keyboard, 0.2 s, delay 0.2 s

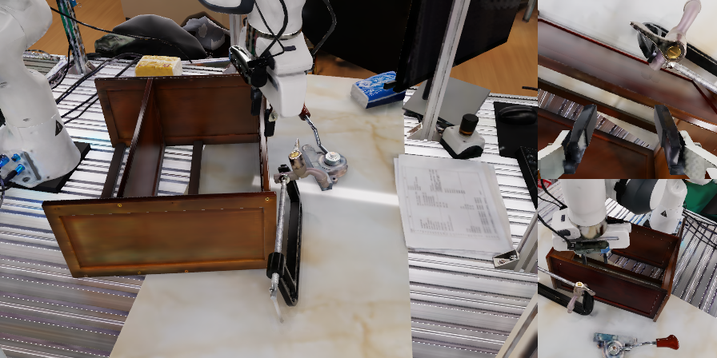R -14 538 767, -12 99 6, 40 11 -91, 55. Camera 782, 0 67 74, 100 0 0

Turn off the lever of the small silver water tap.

> d10 f4 s16 i1 q8 x13
